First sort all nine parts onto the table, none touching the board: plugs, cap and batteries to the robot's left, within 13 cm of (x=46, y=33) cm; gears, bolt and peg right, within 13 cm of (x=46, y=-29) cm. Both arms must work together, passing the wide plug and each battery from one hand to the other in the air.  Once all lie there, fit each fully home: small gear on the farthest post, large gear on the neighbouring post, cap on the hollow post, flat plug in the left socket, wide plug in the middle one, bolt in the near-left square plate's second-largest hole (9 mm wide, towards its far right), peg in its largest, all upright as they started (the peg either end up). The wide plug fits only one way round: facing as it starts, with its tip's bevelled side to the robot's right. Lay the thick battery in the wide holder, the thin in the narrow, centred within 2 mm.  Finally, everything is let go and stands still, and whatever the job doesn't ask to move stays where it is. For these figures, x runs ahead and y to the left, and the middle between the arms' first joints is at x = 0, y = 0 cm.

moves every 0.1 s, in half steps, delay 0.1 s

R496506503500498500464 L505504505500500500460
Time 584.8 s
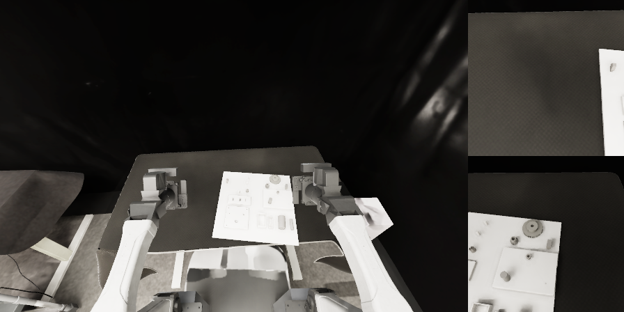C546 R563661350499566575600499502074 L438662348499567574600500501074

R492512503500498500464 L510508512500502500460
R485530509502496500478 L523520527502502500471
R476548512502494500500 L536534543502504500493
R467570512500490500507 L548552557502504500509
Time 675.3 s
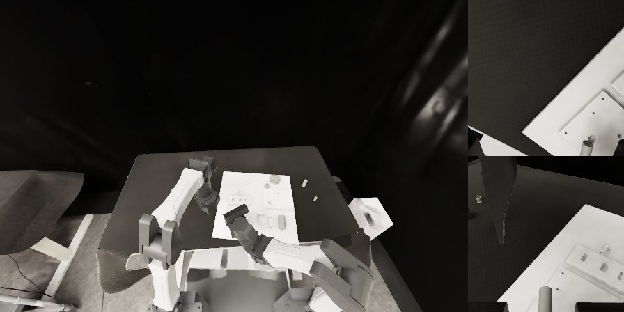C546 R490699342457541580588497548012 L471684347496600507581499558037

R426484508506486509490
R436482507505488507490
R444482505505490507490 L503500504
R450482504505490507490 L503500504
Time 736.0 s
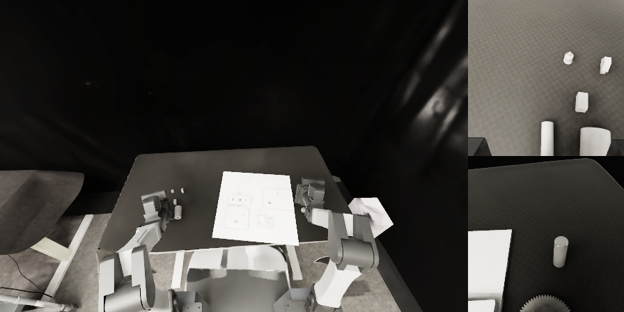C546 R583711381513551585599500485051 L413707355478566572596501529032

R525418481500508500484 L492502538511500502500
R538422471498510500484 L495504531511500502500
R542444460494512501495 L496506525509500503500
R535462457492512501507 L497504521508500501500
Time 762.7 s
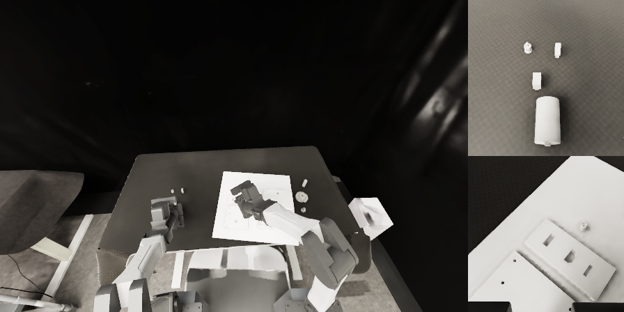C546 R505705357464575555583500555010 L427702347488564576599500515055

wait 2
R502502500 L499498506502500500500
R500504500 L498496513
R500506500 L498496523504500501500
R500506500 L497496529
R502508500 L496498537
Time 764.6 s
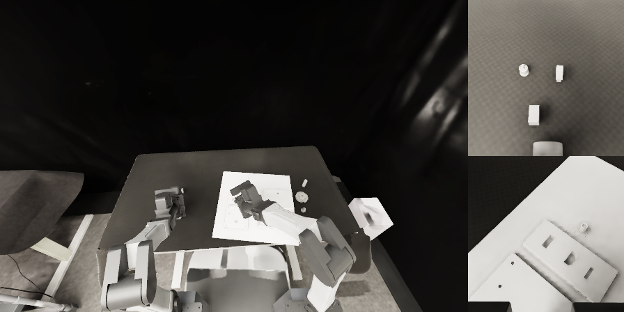C546 R505707358464575556584499555010 L425707362488562577599501515055

R496506503 L506526487494500499500
R498504502503500504492 L506524485494500499500
R500502500505500505492 L505522483494500499500
R500500498510500509492 L506520485494500499500
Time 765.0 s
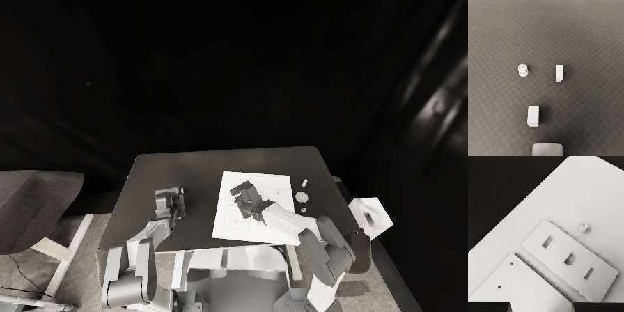C546 R505708358464574556584499555010 L425708362488562577599501515055

R501498496512500510492 L506520485494500499500
R501498496512500510492 L506520485494500499500
R501498496512500510492 L506520485494500499500
R501496496512500510492 L504518485
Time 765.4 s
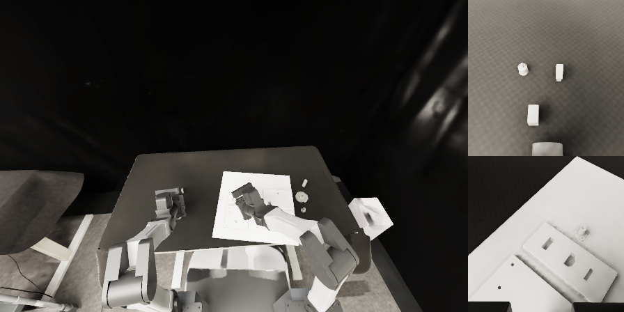C546 R505708358461569561584499555010 L425708362488563577599501515055

R501496496512500510492 L502512489
R501496496512500510492 L501504496
R501496496512500510492
R501494496514500510492
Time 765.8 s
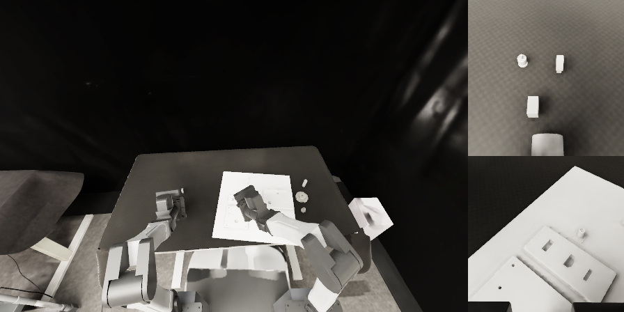C546 R505708358458563565584499555010 L425710360488564576599501515055

R501494496514500510492
R501492496510500509492
R502490498505500505492
R500488498
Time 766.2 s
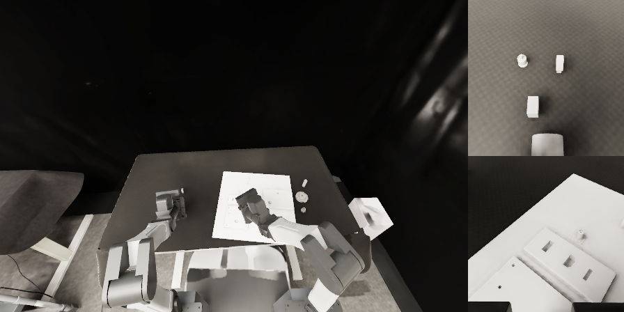C546 R505709357456558568584499555010 L425710360488564576599501515055

R502488498
R502488498
R500488498
R500488498
R500490498
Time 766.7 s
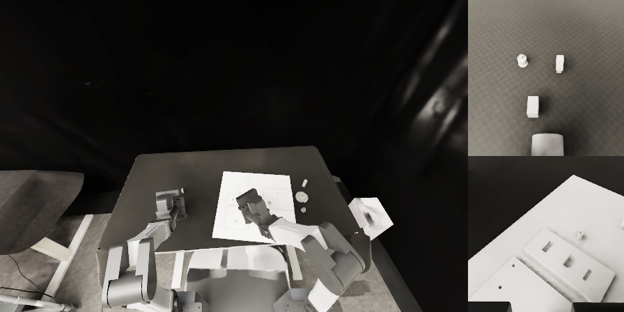C546 R505708357456557569584499555010 L425710360488564576599501515055

R500494498
hold
hold
hold
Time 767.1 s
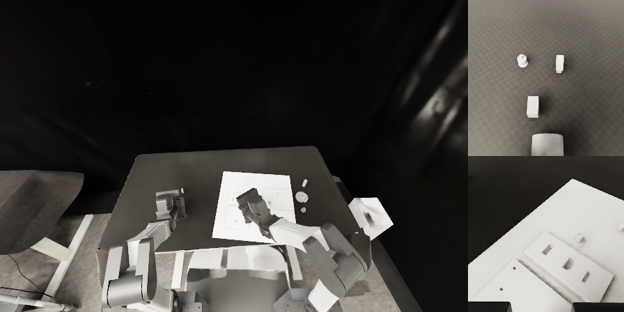C546 R505707357455557569584499554010 L425710360488564576599501515055

R502506498 L500500500500500500483
R502510498 L500498500500500500483
R502510500 L500498500500500500486
R502512500
R502516500 L500498500500500500464
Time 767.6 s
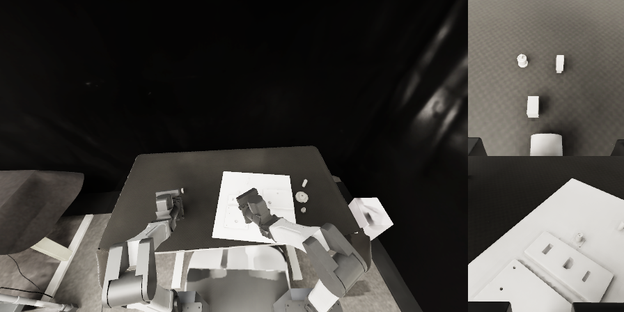C546 R505707357455557569584500554010 L425710360488564576599501515033

R502518500 L500498500500500500468
R502518500 L500498500500500500471
R502516500 L500498500500500500471
R502516500 L500498500500500500471
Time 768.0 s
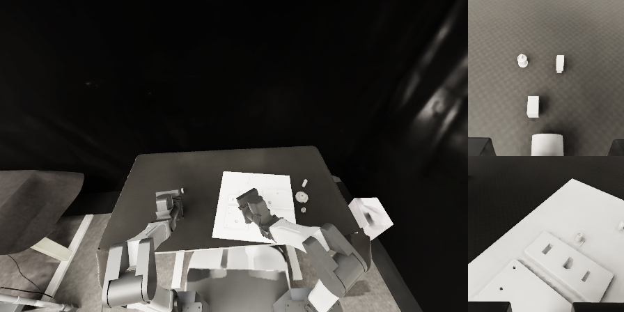C546 R505707357455556570584500554010 L425710360488564576599501515029

R502516500
R500516498
R500516498
R500514498
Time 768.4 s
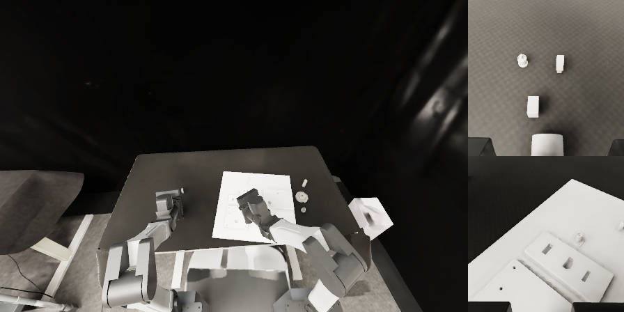C546 R505708357455556570584500554010 L425710360488564576599501515029

R500512500
R500506498
hold
R500504498
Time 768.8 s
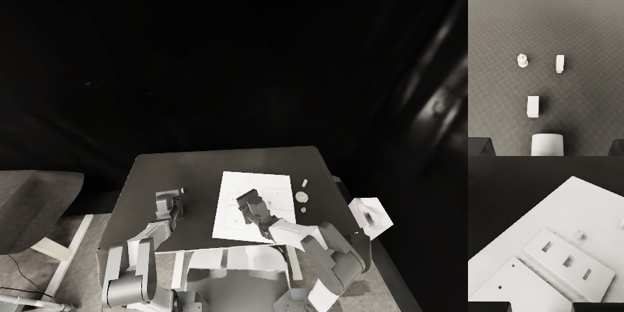C546 R505709357455556569584500554010 L425710360488564576599501515029

R502504500
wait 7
R500496500500498500519 L500496500
R500488502500498500519 L500490500
R500484500500498500518 L500480500
R500476502 L500468502
R499472504 L499450506
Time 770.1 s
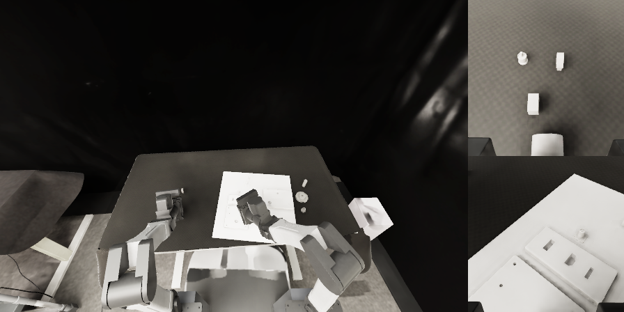C546 R505710357455557568584500555028 L425710359488566574599501515029

R499464506 L500436510
R497450509 L510428509
R496436511507500503500 L521430505
R502420514507502503500 L546442498500504500490
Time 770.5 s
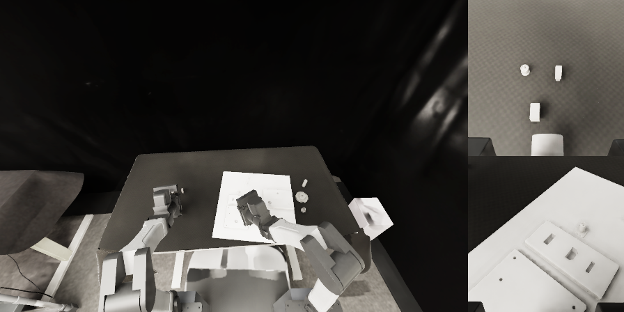C546 R506711356456560567584500555028 L426701360488565575599501515029

R507404519509504505500 L566452493
R521396527511508506500 L579468489498504498490
R532398533511510506500 L581476488498500498490
R538410530509512505500 L571482490498498498490
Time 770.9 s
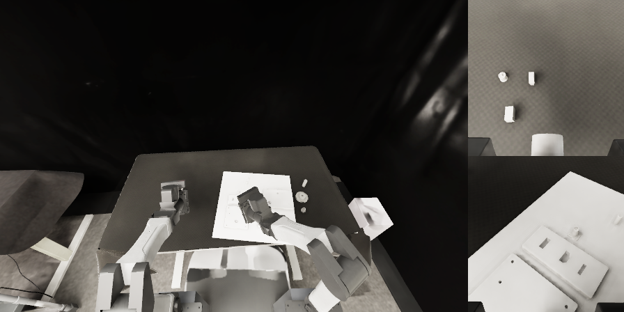C546 R508705357458561567585500553028 L437694359493566575600501509029

R546422531509514503511 L572482494500496498490
R554426529509514503511 L572480496502496498490
R563428534509516505505 L579478497502496498490
R544428529511512504500 L555480501504496497490
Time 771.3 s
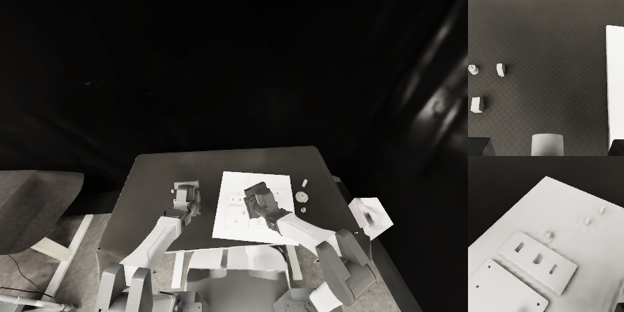C546 R516702360463562570589501546039 L451693356496569573600501505029

R546428533513512504500 L555484503504494497490
R555428535515514504500 L561490502502494498490
R570428541515518504500 L577492499500496500490
R557428539515516504500 L561498504
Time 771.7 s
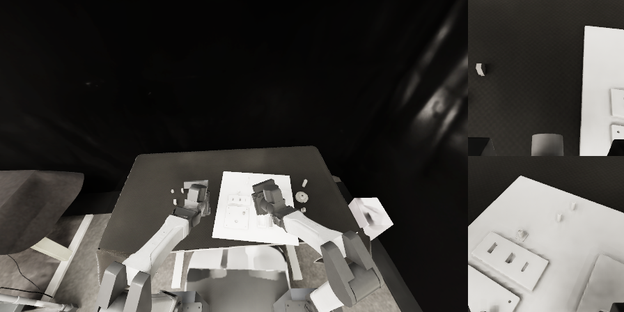C546 R527700364471562573593501536038 L464690354498568573600501502029

R555430537514514502500 L557506502498496498490
R557430539514514502500 L561510500496496499490
R572430544514518502500 L577508499
R559434539514514500500 L567506501
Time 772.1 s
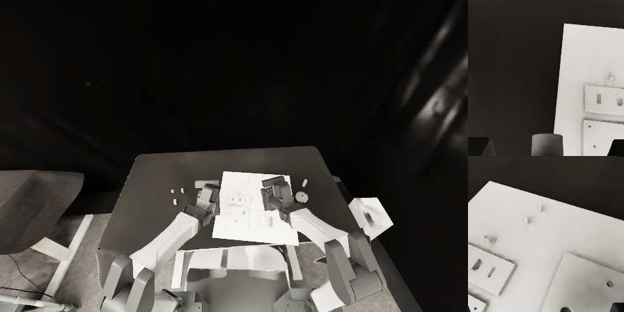C546 R536699367477562575596502529038 L472690353499570572600501501029

R559438539514514500500 L565506501500498498490
R561444538514514498500 L563508503498496500490
R574448542512516498500 L580510503498498500490
R561452536512514498500 L567510501
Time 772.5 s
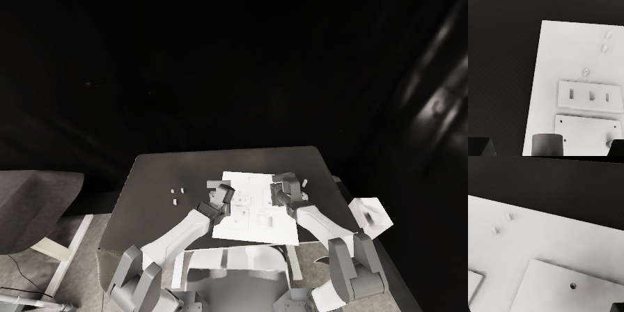C546 R548696372485560578598501517038 L486689352501571571600501497029

R561460538510514498500 L564512497500498498490
R563468538508514497500 L565514499498496500490
R576470544508518497500 L582514502498498500490
R589470548508520497500 L595516498498502498490
